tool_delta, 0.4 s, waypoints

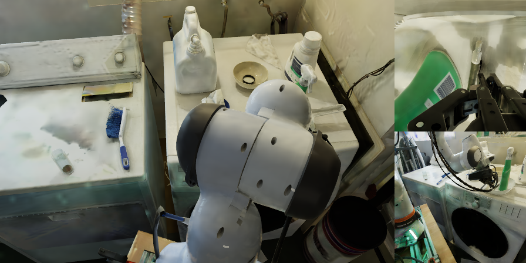R 274 825 634, 30 88 37, -93 35 -8, 11. Camera 979, -1 80 61, 100 1 0

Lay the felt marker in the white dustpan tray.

R500500500500500500513
